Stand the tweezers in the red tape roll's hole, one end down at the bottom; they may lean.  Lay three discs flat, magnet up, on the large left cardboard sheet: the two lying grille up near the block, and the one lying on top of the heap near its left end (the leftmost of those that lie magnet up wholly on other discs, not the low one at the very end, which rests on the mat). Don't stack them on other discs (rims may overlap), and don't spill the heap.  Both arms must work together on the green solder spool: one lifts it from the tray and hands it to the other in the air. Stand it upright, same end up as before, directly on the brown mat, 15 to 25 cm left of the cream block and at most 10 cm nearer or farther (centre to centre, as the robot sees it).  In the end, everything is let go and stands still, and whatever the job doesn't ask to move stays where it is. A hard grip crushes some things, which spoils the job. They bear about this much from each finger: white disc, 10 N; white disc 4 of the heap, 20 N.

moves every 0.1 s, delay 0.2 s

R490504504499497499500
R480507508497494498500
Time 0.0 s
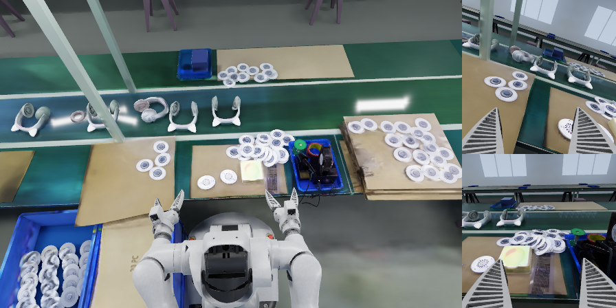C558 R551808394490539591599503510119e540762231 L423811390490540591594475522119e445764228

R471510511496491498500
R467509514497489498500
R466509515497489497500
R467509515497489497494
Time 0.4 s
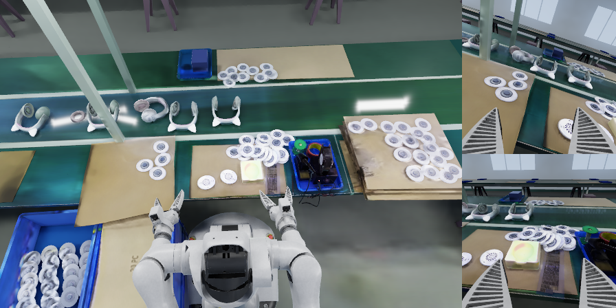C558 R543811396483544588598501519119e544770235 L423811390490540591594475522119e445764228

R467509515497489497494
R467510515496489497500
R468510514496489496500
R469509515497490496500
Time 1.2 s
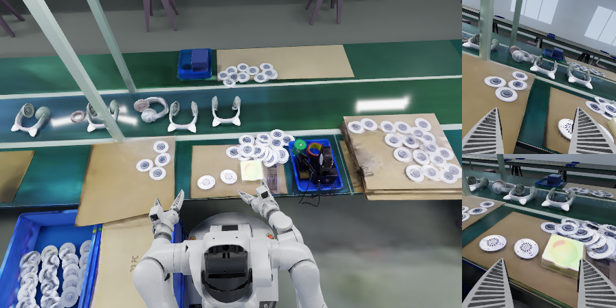C558 R515821406462555574588498547112e559795264 L423811390490540591594475522119e445764228

R467510515496489497500
R469509516497490497500
R481505511498494498500
R482505510498494498500
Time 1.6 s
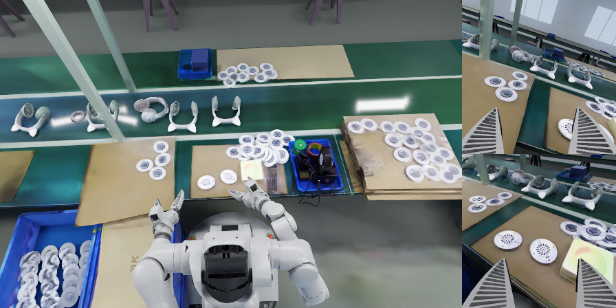C558 R502826410453561564580498560109e562803284 L423811390490540591594475522119e445764228

R473509509497491498500
R473509511496491498494
R476508512496492497494
R477509514497492496500e526490560
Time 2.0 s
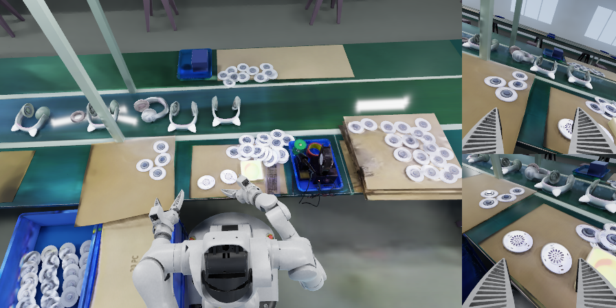C558 R492829414448564556573499569107e563804299 L423811390490540591594475522119e445764228

R478509517497492495500e519488559
R477509521497491495500e507487556
R476506520498491497500
R483501514499494498500
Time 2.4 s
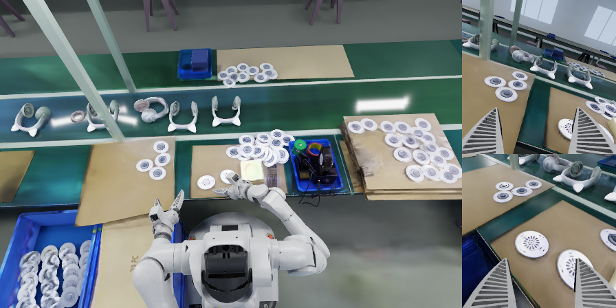C558 R480835416444569545563501578103e569801318 L423811390490540591594475522119e445764228

R486501511499495499494
R483504507498495499494
R485503508499496499500
R487501507499496499500e506488523
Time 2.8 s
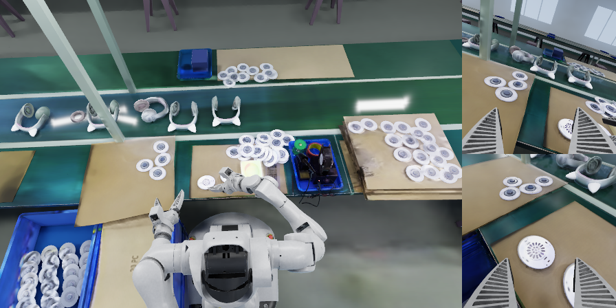C558 R472837420442572538555501583098e568798331 L423811390490540591594475522119e445764228

R490501507499497499500e509487521
R497500511500498499500
R496500507
R495501503
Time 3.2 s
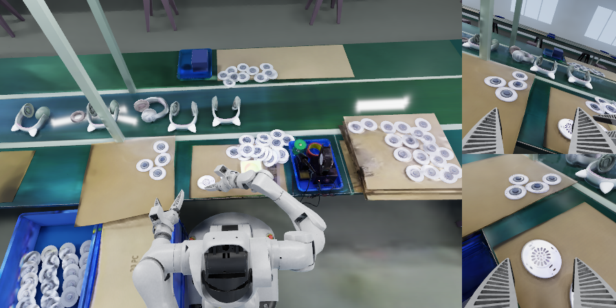C558 R467839422441574533551502586097e569794339 L423811390490540591594475522119e445764228

R494501501500498500500
R494501502e507490513
R496501505500498499500e508488515
R500499507
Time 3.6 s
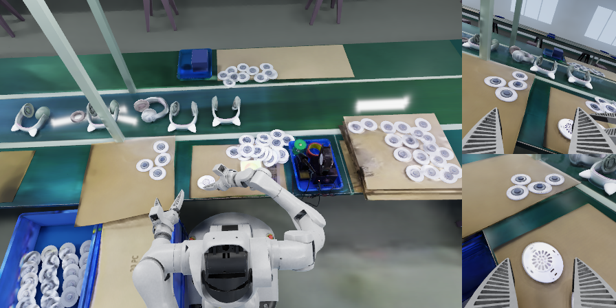C558 R465839422440574531549503587097e569793342 L423811390490540591594475522119e445764228

R500498504
hold
hold
hold
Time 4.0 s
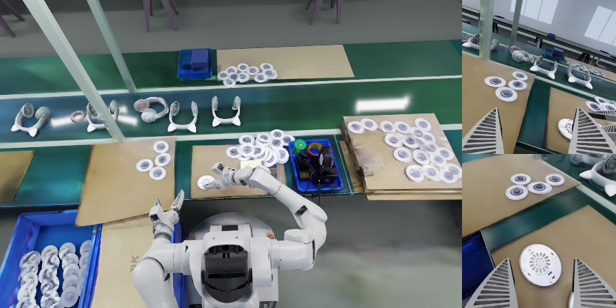C558 R464839424441575531548502588097e570790345 L423811390490540591594475522119e445764228

R499501498
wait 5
R495509502
R491518505
R495512507
R497509506
R496512505e503497503
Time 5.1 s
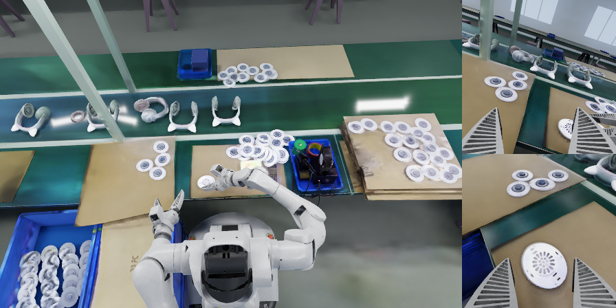C558 R462844424441575529547503588097e570790345 L423811390490540591594475522119e445764228

R496513505e503497503
R500508508
R500507506500501500500
R500504504
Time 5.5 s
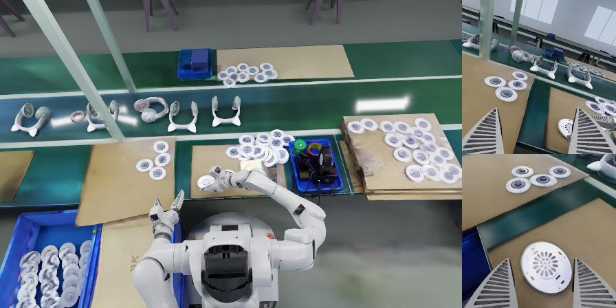C558 R460849424440575529547503588097e570790345 L423811390490540591594475522119e445764228

R500503503
R500504503
R501505503
R501505502
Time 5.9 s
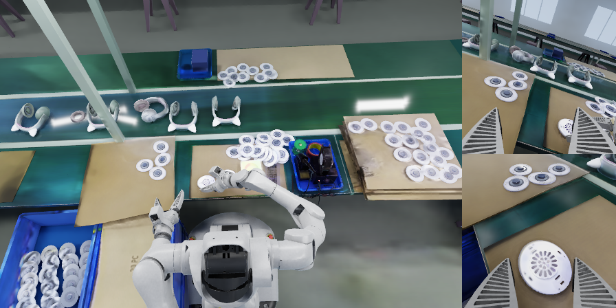C558 R460851425440575529548504588097e570790345 L423811390490540591594475522119e445764228

R501506502e504498501
R501506501e504498501
R502501504
R502499503
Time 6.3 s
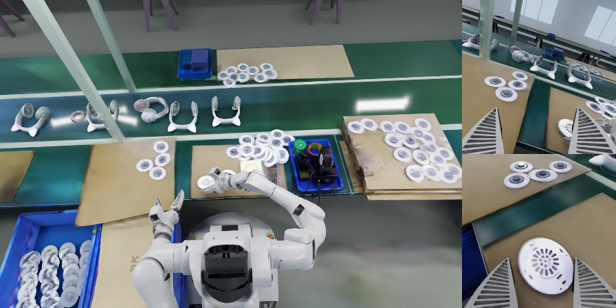C558 R459853425440575529547504588097e570790345 L423811390490540591594475522119e445764228

R501500502
R501500502
hold
hold
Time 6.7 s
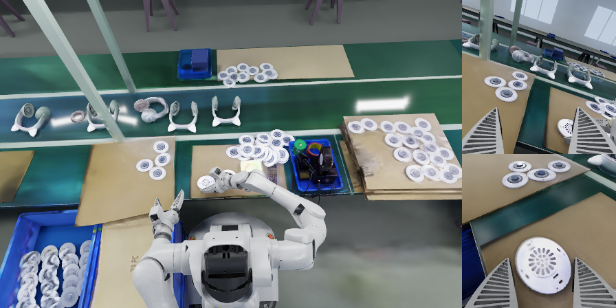C558 R460854425440575529548504588097e571790346 L423811390490540591594475522119e445764228

hold
R500500501500500500492
R500500500500500500492
hold
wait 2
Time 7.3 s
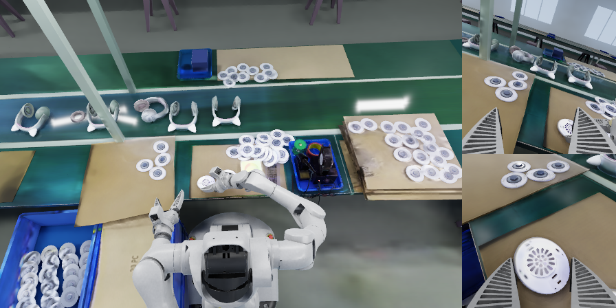C558 R460854426441575530548503588089e571790346 L423811390490540591594475522119e445764228

hold
R500500500500500500494
R500500500500500500494
hold
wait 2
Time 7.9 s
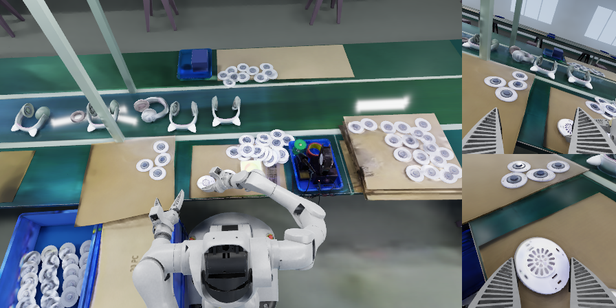C558 R460853426441575530548503588085e571789346 L423811390490540591594475522119e445765229

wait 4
R500495500 L497500502500501497500
R500491500 L494500505499502494500
R500477501501500501500 L492498509499503490500e484525514
R500465501501500502500 L491496512500504488500e476529517
R501472502 L494499510500504493500
R500475501502499504500 L494499511500504491500
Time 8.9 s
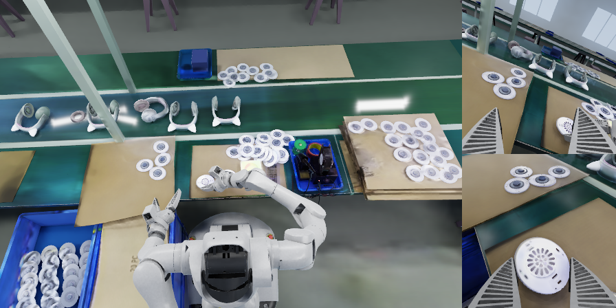C558 R459847425439574530547504588085e571789346 L419811391497542591591465520119e442771232

R497468500503497509500 L492498511500504487500e472524521
R495469498504497512500e525495490 L493496513500504487500e464520521
R496474498504497512500 L492498511499505489500
R497480497504496512500 L495497510499505489500
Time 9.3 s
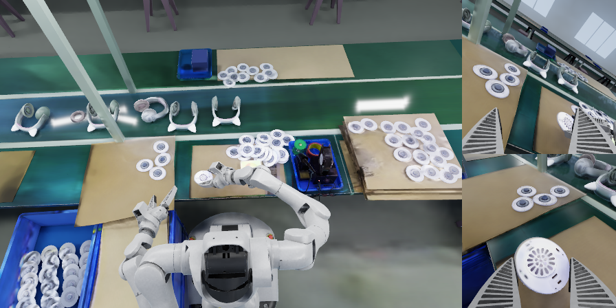C558 R458835425432567530545505589085e575787346 L416810394508542591585450515119e433780239

R498482499504497512500 L497495509499504489500e465504514
R498482501504497512500 L500493508499504488500e461496508
R497482500504497512500 L497494506499504488500
R498481501505497513500 L499492506499505487500
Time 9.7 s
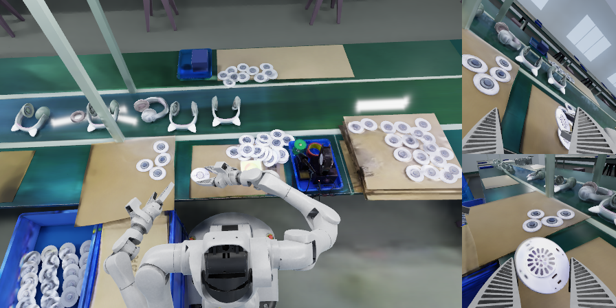C558 R454826423420552529538508592085e583787340 L416807398522539589576436510119e420784246

R497480500505497514500 L503491506498505487500e462487508
R497479500505497515500 L505489506498505486500e460481505
R496477500505496516500 L506491504498505486500
R495476500506496516500e486514487 L508489504498505485495
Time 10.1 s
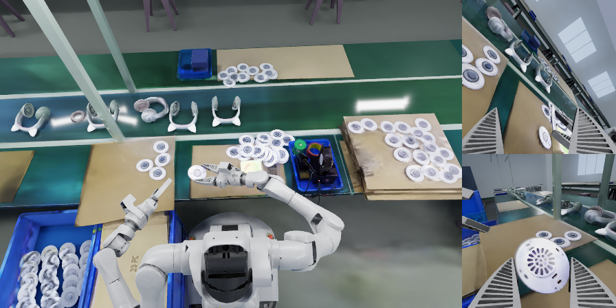C558 R451817422409533526531509595085e586789334 L417802400536534587562422505119e406782250

R495475500506496516500e481516489 L511486504498506484495e471485511
R493477497505495517500 L512486504498506485500e470483511
R494476499505496517500 L510487504498505485500
R494475499506496517500 L511486504498505484500
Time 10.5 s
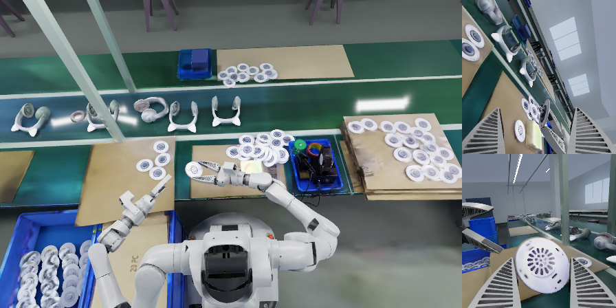C558 R447806421403509521522509597085e581794329 L422795401550525583542409502114e395777253

R493475498506496517500 L511484505498506484500
R493474499505496517500 L512484504499506485495e480490517
R492473498505495517500 L512484504499506485495e481490517
R492472499505495517500 L511486504498505484500
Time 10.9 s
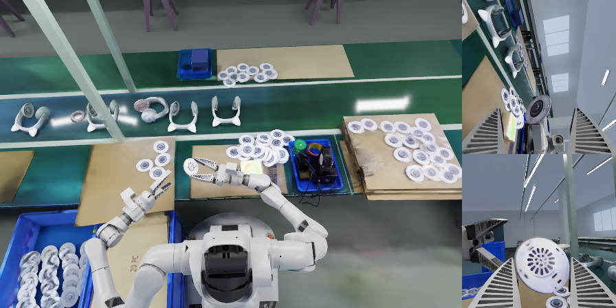C558 R445796420402484514513505599085e569798329 L427788403561514578520402502112e387773259

R491472499505496517500 L511485505498505484500
R491472498506496517500 L512483504499506484500
R491472498506495517500 L512482504499506485500
R495481502503498511500 L507489503500503491500e491494513
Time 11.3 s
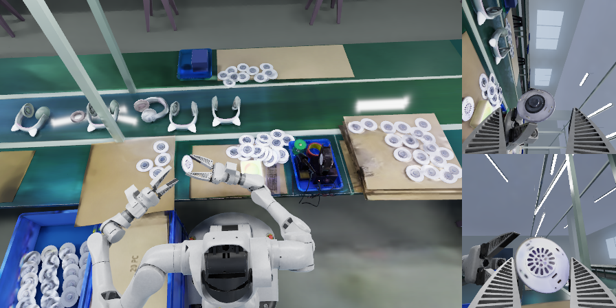C558 R441785417408460505505501600085e552799334 L432781404568499573496400503108e381771265

R497490504501500504500 L502496502e494494505
R502496504 L499503501
R503497504 L499503500
R502498504 L500502500
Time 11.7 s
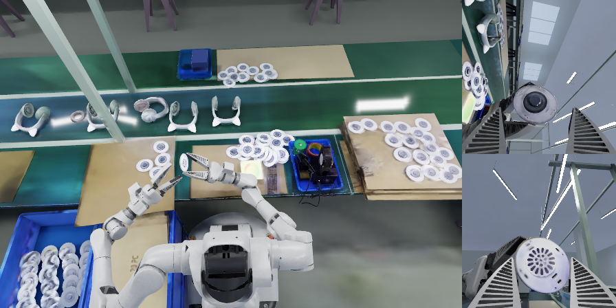C558 R439779416414449500501498600085e539797338 L434777405571491570485401503108e379770270

R502498504
R502498502
R501499501
hold
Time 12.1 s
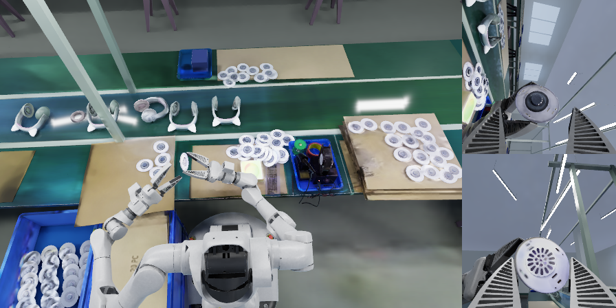C558 R439779417414449500502498600085e539796339 L434777405570492570485401503108e379770270

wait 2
L505499505
L511498510
L513495513
L511494512
L509494510
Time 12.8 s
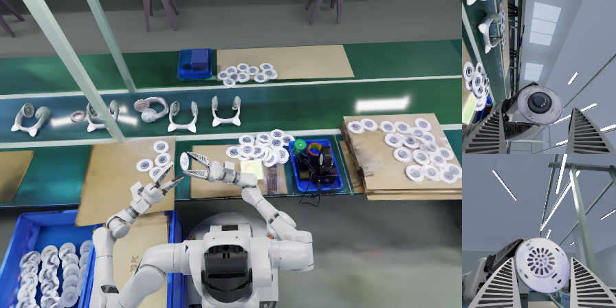C558 R439779417414449501502498600085e539796339 L437778407570492571486401504108e379771271

L508495508
L506495507
L505495506e497498505
L504496505
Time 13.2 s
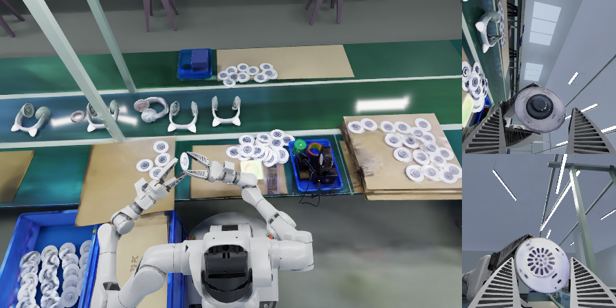C558 R439779417414449501502498600085e539796339 L441777411570492571486401503108e378772273

L504496504
L504496504
L504496505
L502497504
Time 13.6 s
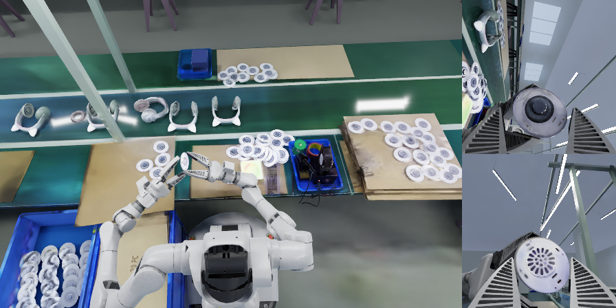C558 R439779417414449501502498600085e539796339 L443776413570492571486401503108e378772275

L500497502
L500497501
L500498501
L500498501
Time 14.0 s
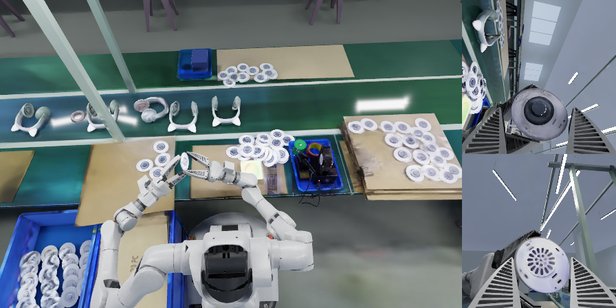C558 R439779417414449501502498600085e539796339 L443776414570492571486401503108e378772276

hold
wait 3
L500499500500500501484
L499498500500500501484
L499498500500500500488
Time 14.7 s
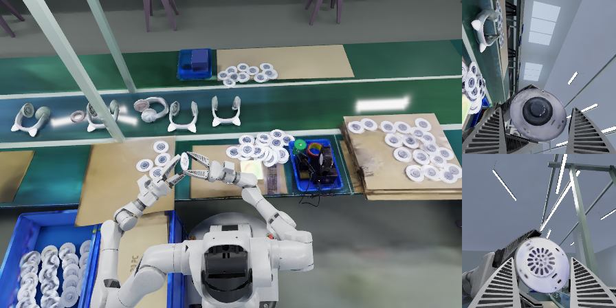C558 R439779417414449501502498600085e539796339 L444776414571492570486401503103e378772276

hold
hold
hold
hold
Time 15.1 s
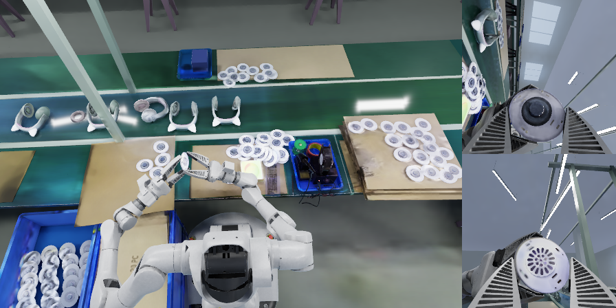C558 R439779417414449500502498600085e539796339 L443775414571492570486401503089e377772276

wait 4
R500500500500500500525
R500500500500500500525
R500500500500500500514
hold
hold
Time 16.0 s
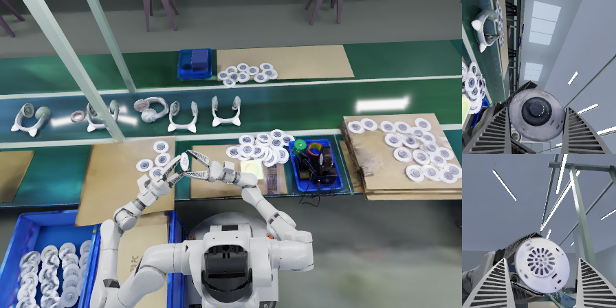C558 R439779417414449500502498600108e539796339 L443775414571492570486401503089e377772276

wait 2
R508505500 L491501492
R516510499 L483503484
R523515500500501499500 L476511483499500505500
R526519500499501497500 L472518487498499510500
